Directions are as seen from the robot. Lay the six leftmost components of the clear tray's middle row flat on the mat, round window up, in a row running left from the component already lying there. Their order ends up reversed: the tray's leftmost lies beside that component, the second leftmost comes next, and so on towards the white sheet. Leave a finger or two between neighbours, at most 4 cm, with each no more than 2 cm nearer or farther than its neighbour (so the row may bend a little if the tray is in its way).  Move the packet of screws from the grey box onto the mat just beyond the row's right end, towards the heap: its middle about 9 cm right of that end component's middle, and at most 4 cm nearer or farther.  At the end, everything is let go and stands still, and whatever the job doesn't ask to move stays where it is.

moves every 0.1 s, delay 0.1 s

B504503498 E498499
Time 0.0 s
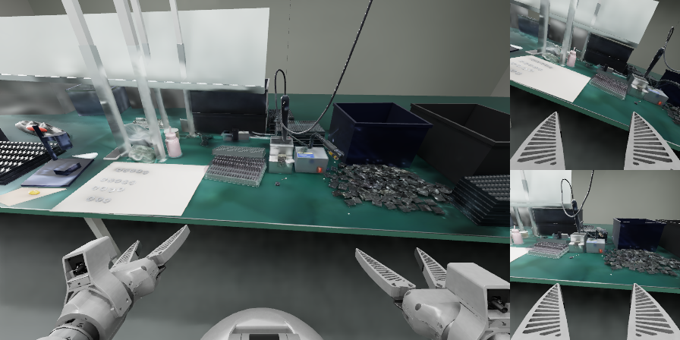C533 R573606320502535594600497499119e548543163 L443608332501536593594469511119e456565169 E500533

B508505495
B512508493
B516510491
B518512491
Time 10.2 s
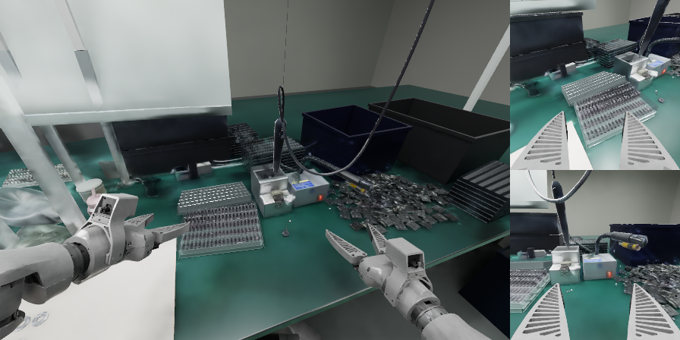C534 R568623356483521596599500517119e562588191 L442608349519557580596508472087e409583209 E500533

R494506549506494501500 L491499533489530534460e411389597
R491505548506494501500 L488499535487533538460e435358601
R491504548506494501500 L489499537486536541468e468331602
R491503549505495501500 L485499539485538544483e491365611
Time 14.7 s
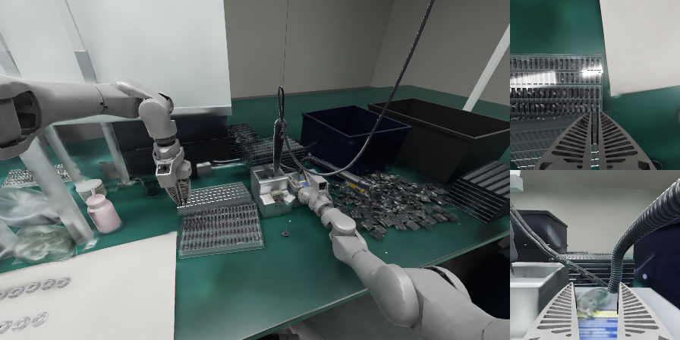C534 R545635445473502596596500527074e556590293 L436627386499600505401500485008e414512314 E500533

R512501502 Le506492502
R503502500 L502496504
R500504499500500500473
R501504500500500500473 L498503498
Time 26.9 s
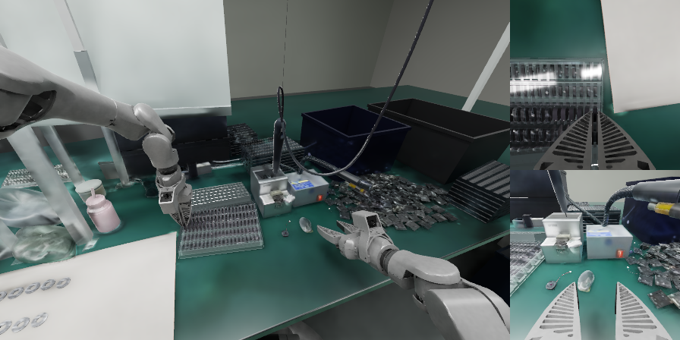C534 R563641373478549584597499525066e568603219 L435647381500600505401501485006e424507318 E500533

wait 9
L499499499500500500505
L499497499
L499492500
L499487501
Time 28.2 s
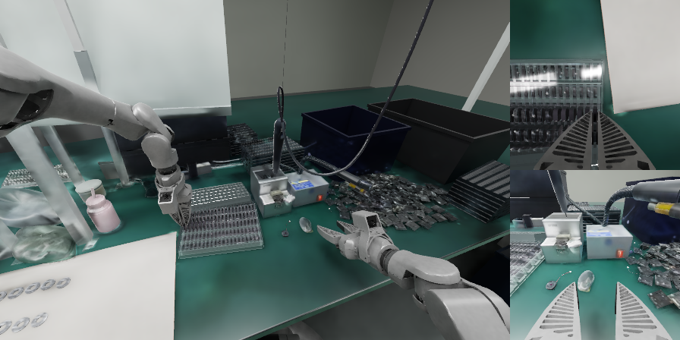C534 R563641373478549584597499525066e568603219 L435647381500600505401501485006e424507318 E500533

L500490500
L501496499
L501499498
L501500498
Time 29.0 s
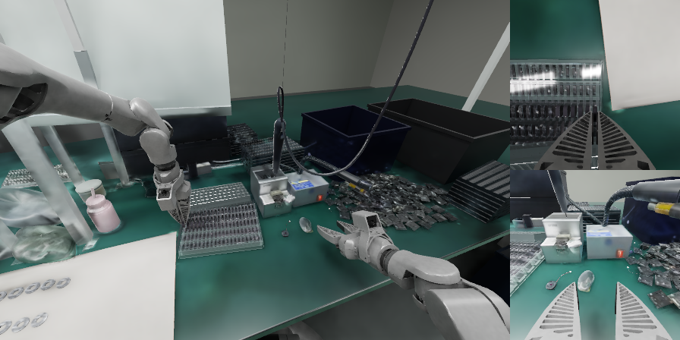C534 R563641373478549584597499525066e568603219 L434644381500600506401500485006e423505317 E500533

hold
L500493500
L500486500
L512482499
L523481497
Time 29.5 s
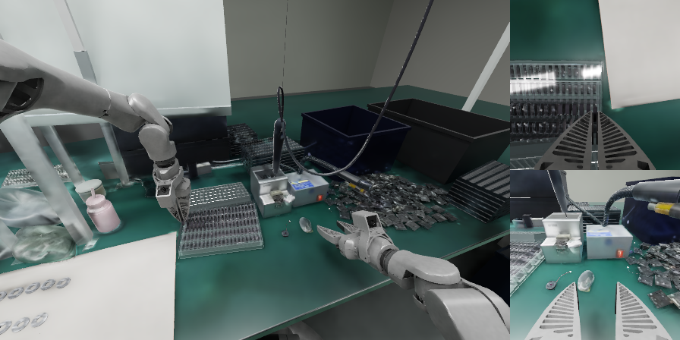C534 R563641373478550584597499525066e568603219 L435640381500600505401500485006e423503317 E500533

L540482496
L552483495
L562486492502498498500
L566490489503496497500
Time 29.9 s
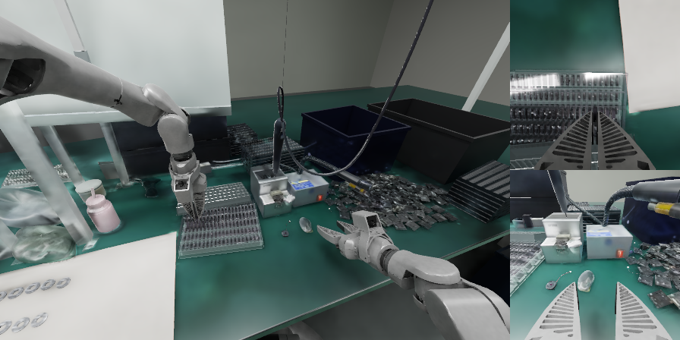C534 R563641373478550584597499525066e568603219 L453633377500600505401501484006e426497316 E500533

L567495487506491492500
L567498487508486487500
L566502487510482483500
L565505487512480482500
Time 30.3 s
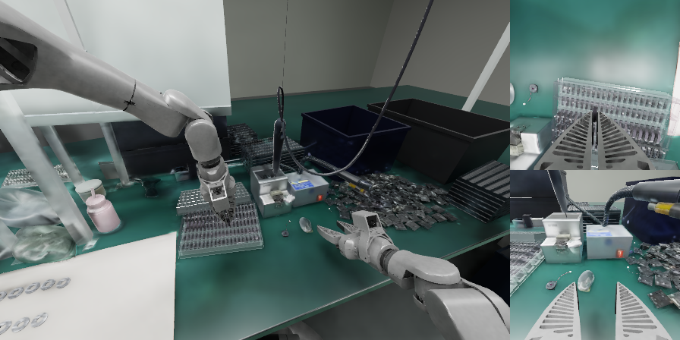C534 R563641373478550584597499525066e568603219 L481632371513598514406517470006e426493314 E500533

L564513487512478481500
L563521487512477480500
L554536492511478480500
L547547495510478480500
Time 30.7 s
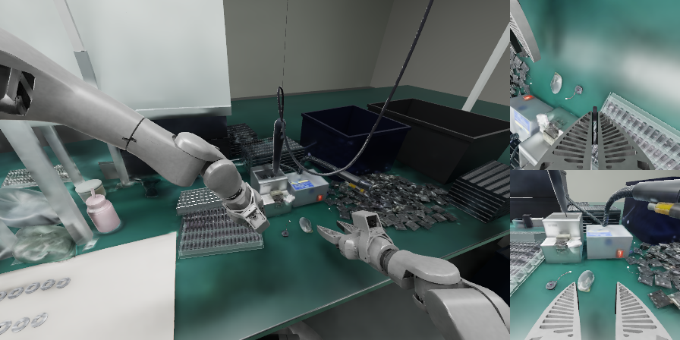C534 R563641373478550584597499525066e568603219 L508636369532586539428549451006e424503316 E500533

L528552499508480483500
L514552503507482485500
L503541507505485489500
L497533503503489492500
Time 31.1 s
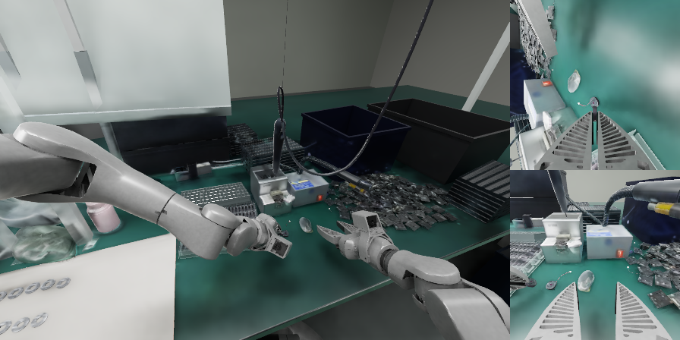C534 R563641373478550584597499525066e568603219 L520651373539570560458572444006e427535321 E500533

L497517502501494496500
L495509500
L496502502
L496502502
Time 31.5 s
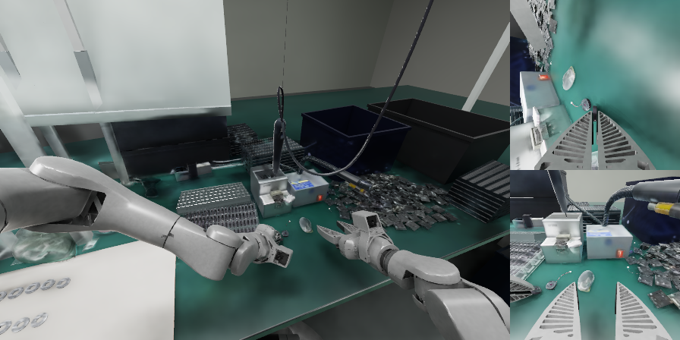C534 R563641373478550584597499525066e568603219 L521657373539567564466575443006e427546319 E500533

L496501503
L496501503
L496501502
L498501501
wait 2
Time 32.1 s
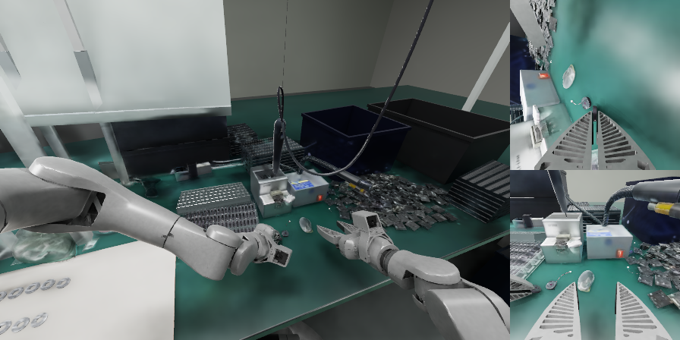C534 R563641373478550584597499525066e568603219 L520657373538567564466575443006e427546318 E500533

L499501500500500500514
L499501500500500500512
L500500499500500500507
L500498499
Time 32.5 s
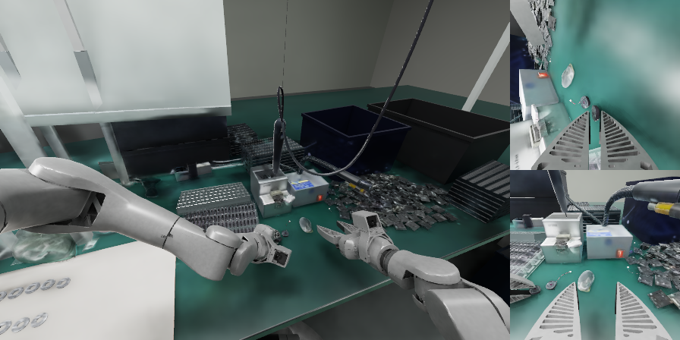C534 R563641373478550584597499525066e568603219 L520657373538567564466574442017e427546318 E500533

L499492495
L497488492
L495478490
L495470489
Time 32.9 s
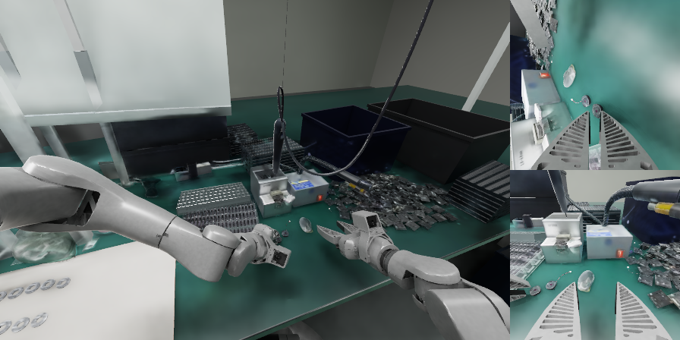C534 R563641373478550584597499525066e568603219 L518654371538567564466574442017e424544318 E500533

L486459490
L478452490
L461455497500502502494
L449461503499504504494
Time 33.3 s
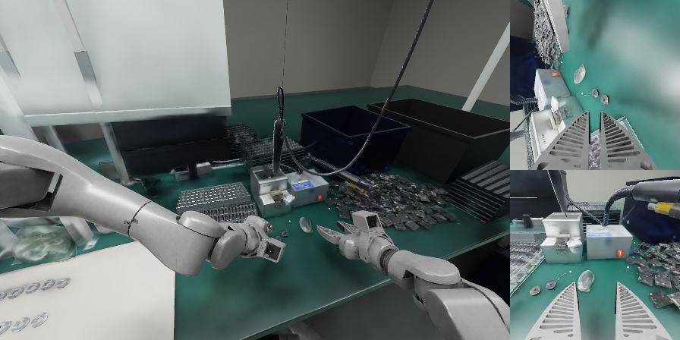C534 R563641373478550584597499525066e568603219 L513641366538567564466574442017e417536317 E500533

L446464516497510507500
L445471522495514510500e470420462
L442475532495518514500
L444481534494521516500
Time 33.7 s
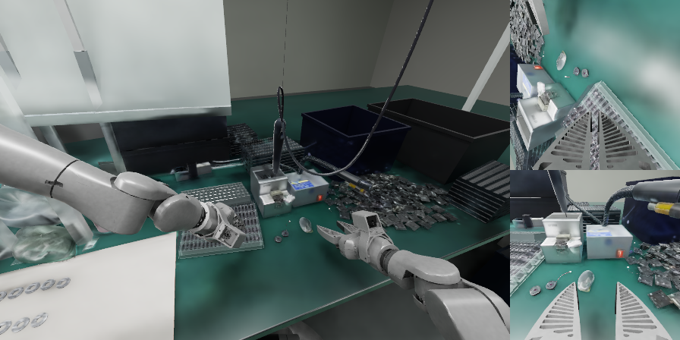C534 R563641373478550584597499525066e568603219 L486635365535580549446560441011e403507305 E500533

L442493530492522518500
L441503524491523519500
L442512520489523520500
L443518516488523520500
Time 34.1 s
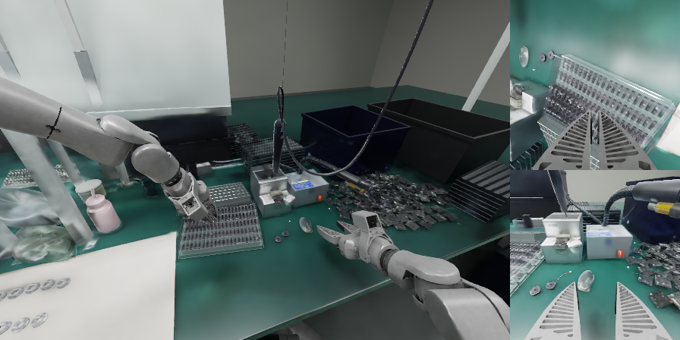C534 R563641373478550584597499525066e568603219 L461634376524593528417535456011e408494304 E500533

L452520511489521518500
L459521506489519517500
L470518503491515513500
L479516500493512510500
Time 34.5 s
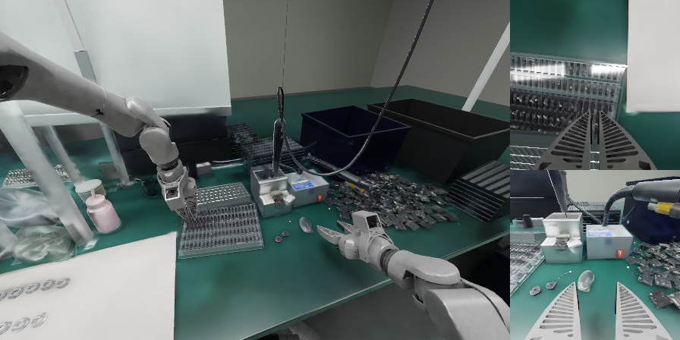C534 R563641373478550584597499525066e568603219 L441641382505599510403507477011e424499315 E500533

L491512498496507505500
L500509497499503501500
L502505498
L502502499
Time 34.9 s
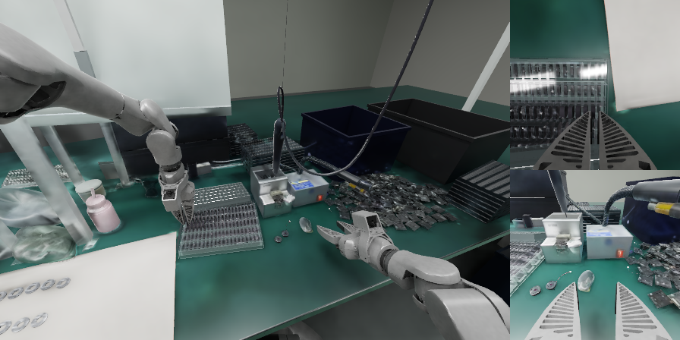C534 R563641373478550584597499525066e568603219 L437645382499600506401500485011e430504319 E500533

hold
hold
L501503499
L500504499
L500504500
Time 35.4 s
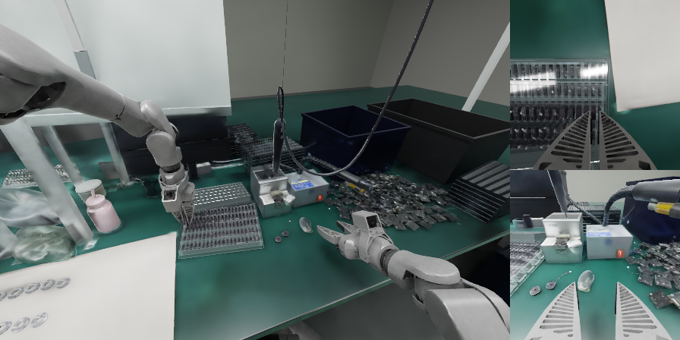C534 R563641373478550584597499525066e568603219 L437646382499600506401500485011e430504319 E500533

L500504500
L500504500
L501504501
L501502501
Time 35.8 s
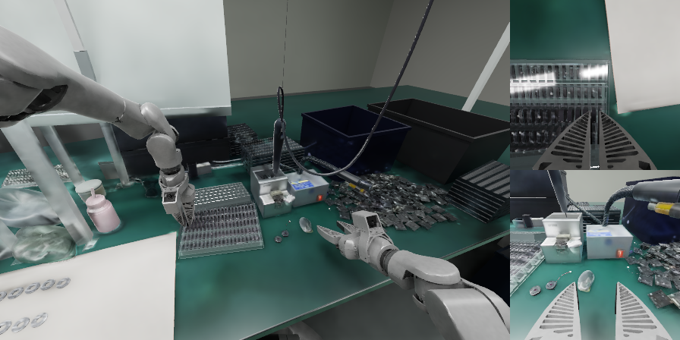C534 R563641373478550584597499525066e568603219 L437647381499600505401500485011e430505320 E500533

L500501502
hold
hold
L502500501500500500494
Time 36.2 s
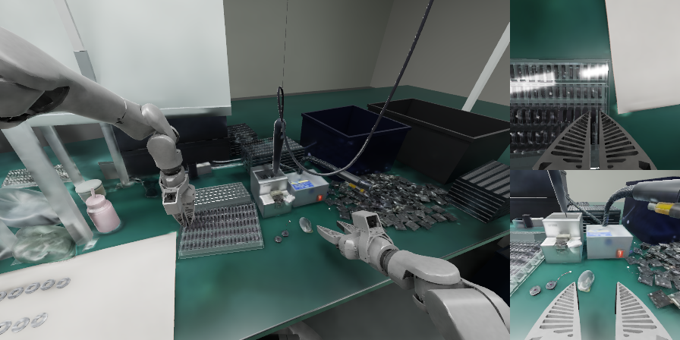C534 R563641373478550584597499525066e568603219 L437648382499600505401500485011e430506320 E500533

L503500501500500500494
hold
hold
hold
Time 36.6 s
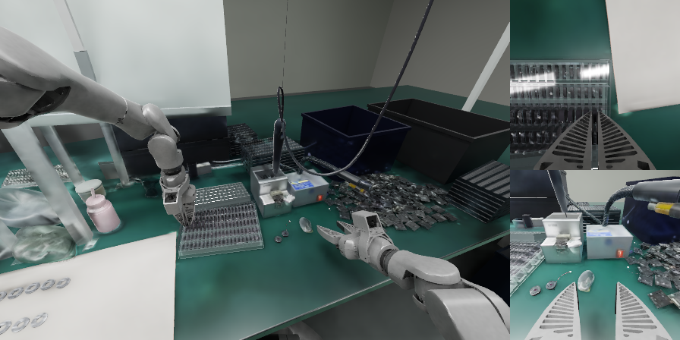C534 R563641373478550584597499525066e568603219 L438648382499600505401500485006e430506320 E500533

hold
L501500501500500499494
L501500501500500499494
L501500500499500500494
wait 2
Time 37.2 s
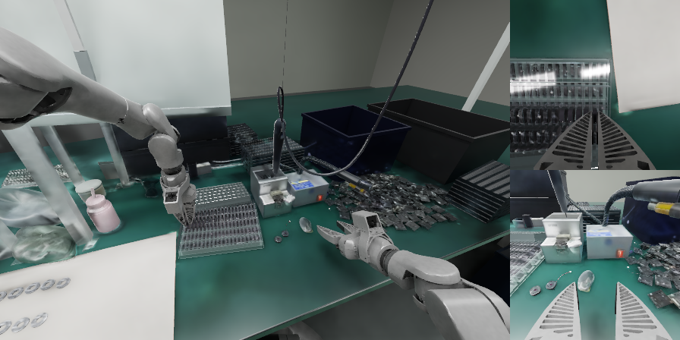C534 R563641373478550584597499525066e568603219 L438648382499600505401500485006e431506320 E500533

hold
hold
hold
hold
hold
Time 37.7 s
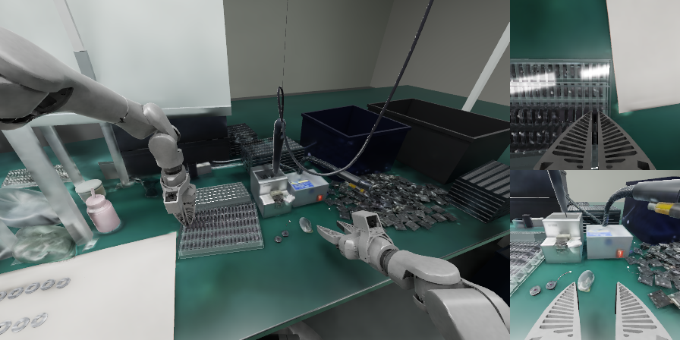C534 R563641373478550584597499525066e568603219 L438648382499600505401500485006e431506320 E500533

L500498500500500500505
L500496500
L500491500
L500487500
L500491500
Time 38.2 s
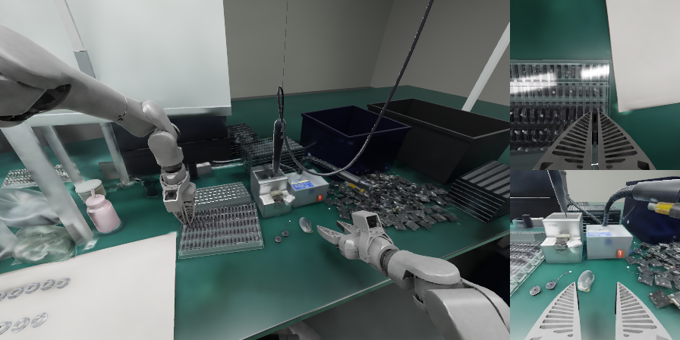C534 R563641373478550584597499525066e568603219 L438645382499600505401500485006e431505320 E500533

L498496500
L498500499
L498500499
L498500500
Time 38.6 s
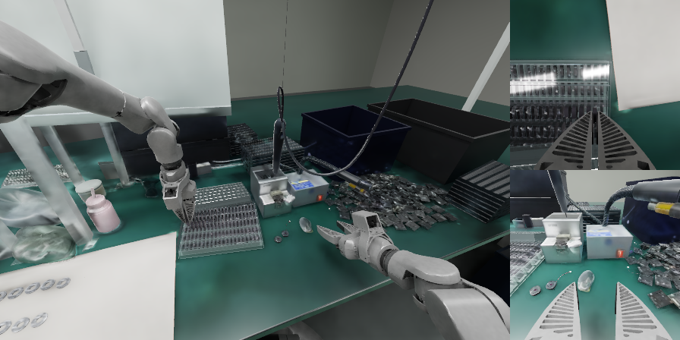C534 R563641373478550584597499525066e568603219 L438644382500600505401500485006e430504319 E500533

L498500500
hold
hold
hold
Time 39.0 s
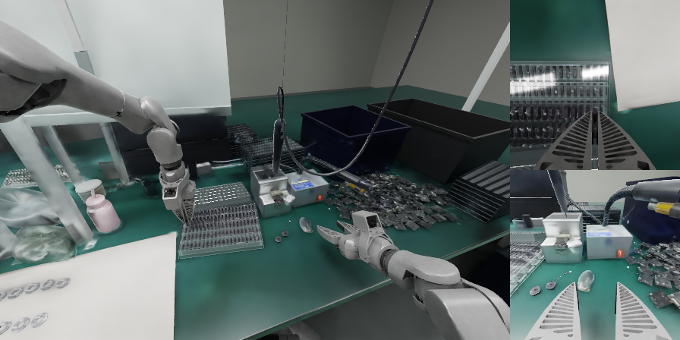C534 R563641373478550584597499525066e568603219 L438644382499600505401500485006e430504319 E500533

L499494501
L499488501
L510484497
L521482494
L536482492
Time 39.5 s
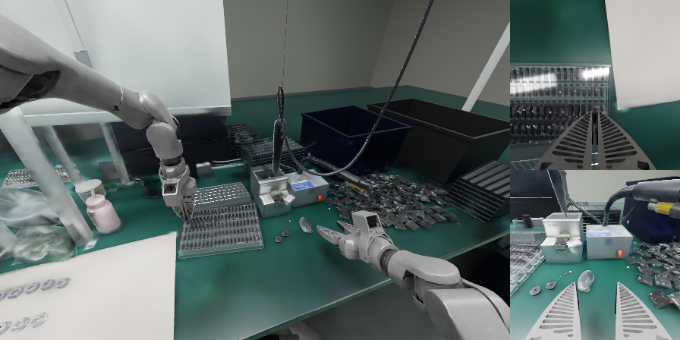C534 R563641373478550584597499525066e568603219 L440639380499600504401500485006e430500318 E500533

L546482490
L555486486502498498500
L559489483503496496500
L561493480506491491500
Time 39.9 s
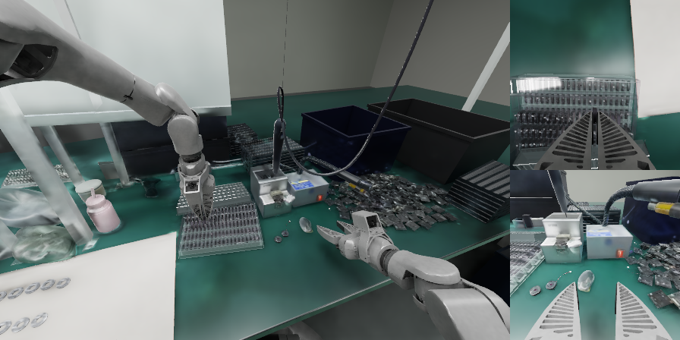C534 R563641373478550584597499525066e568603219 L457634376500600505401501483006e433493316 E500533

L561497480509486487500
L561502480511482484500
L560505480511480482500
L557514481512479480500
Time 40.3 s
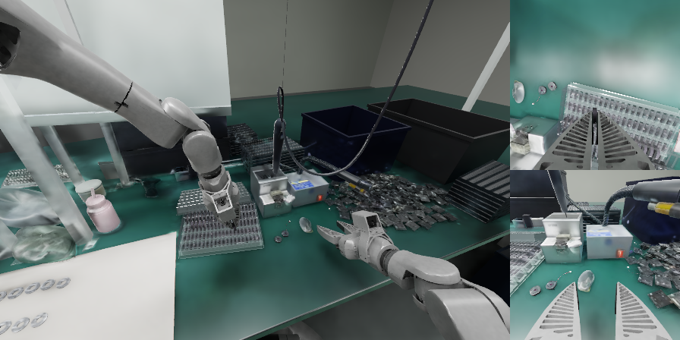C534 R563641373478550584597499525066e568603219 L485633366518596520410524464006e428488312 E500533

L555523482512478480500
L546536487511478480500
L538548492510478481500
L521551497507480483500
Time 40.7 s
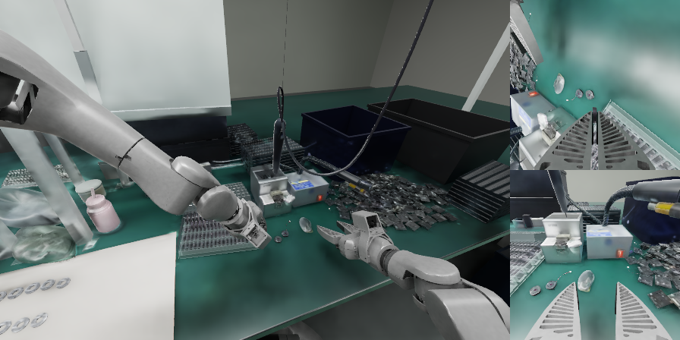C534 R563641373478550584597499525066e568603219 L508640364536581546437557448006e425506317 E500533

L509550499506482485500
L499538504505485489500
L495531501503489492500
L496516501501495496500
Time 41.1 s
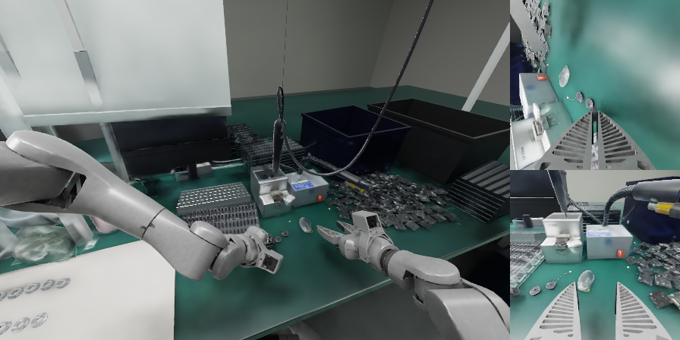C534 R563641373478550584597499525066e568603219 L513655367539568562463574443006e424537319 E500533

L496509499
hold
hold
L500500501500500500514
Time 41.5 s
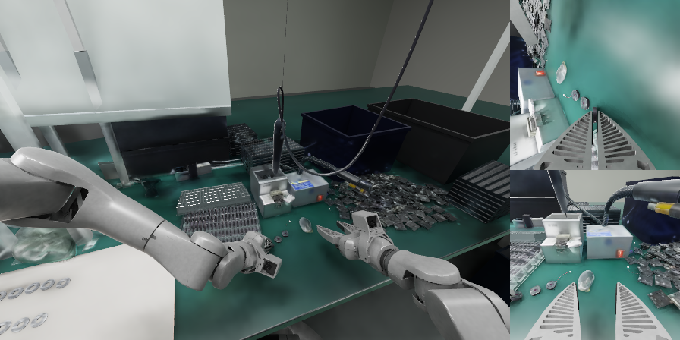C534 R563641373478550584597499525066e568603219 L512657366538567564466574442006e423542318 E500533

L500501501500500500512
L500499500501500500507
L500498498
L498492495
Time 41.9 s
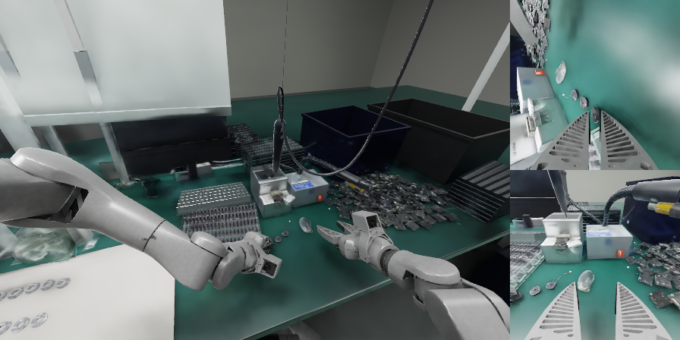C534 R563641373478550584597499525066e568603219 L512658366538567564466574442017e423542318 E500533

L496487493
L493477494
L490470494
L477464497
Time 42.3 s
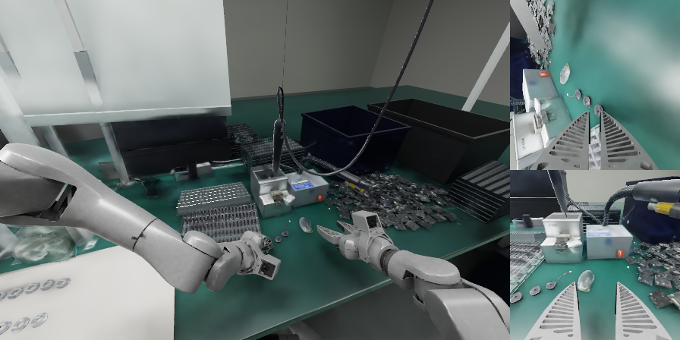C534 R563641373478550584597499525066e568603219 L511652363539567564466575443017e419538317 E500533

L465460499
L454461511499503503494
L448466520497508507494
L446467533495514511500e482411470
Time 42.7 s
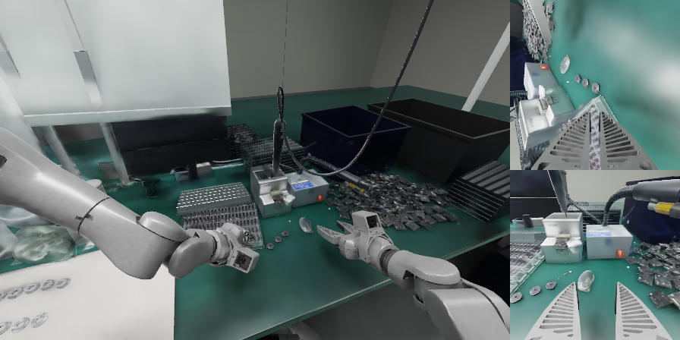C534 R563641373478550584597499525066e568603219 L494643359537572558459569440013e408521311 E500533

L446471539494519515500e495422472
L444477541493523519500
L442488537491525521500
L443499532489525522500
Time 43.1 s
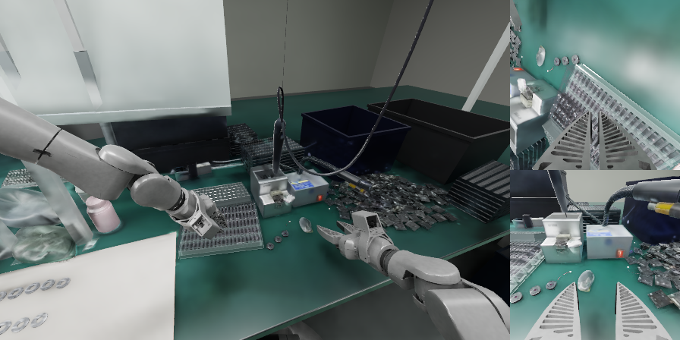C534 R563641373478550584597499525066e568603219 L470637370532587537430548447011e407495304 E500533

L443508526488525523500e537505527
L452514519488524521500e539520531
L457520511487521520500
L470518506490517516500
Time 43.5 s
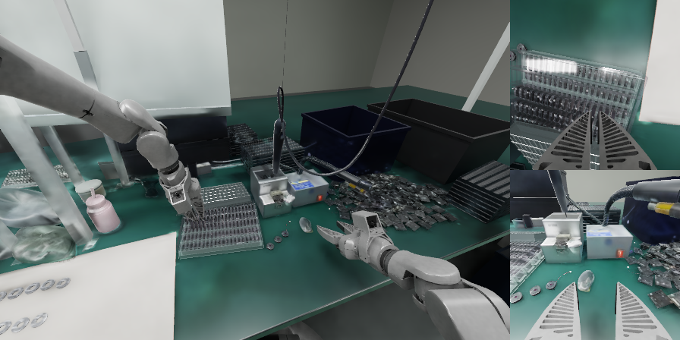C534 R563641373478550584597499525066e568603219 L448639381512598514406515470011e421495313 E500533

L481516504493514511500
L491512501496507506500
L501510499498502501500
L503505499
